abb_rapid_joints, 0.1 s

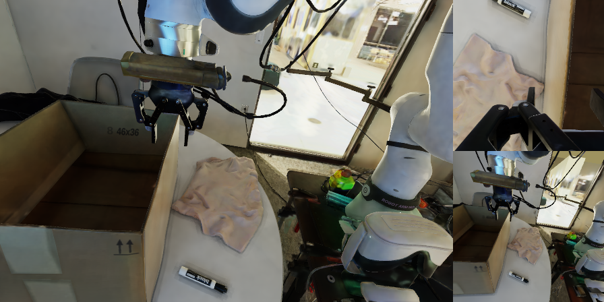R joints 0 12 15 -108 -2 120 92, 592 147 314, 1 2 -100, 97 23 1, 61. Camera 458 538 551, 3 -85 -52, -98 -12 14
MoveAbsJ [0.0,11.6,14.5,-108.0,-2.3,119.9,92.4], vmax, fine, tool0;
g_MoveTo 60.6;

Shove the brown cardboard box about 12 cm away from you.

MoveAbsJ [1.1,13.5,14.4,-105.1,-3.9,118.2,96.1], vmax, fine, tool0;
g_MoveTo 60.7;
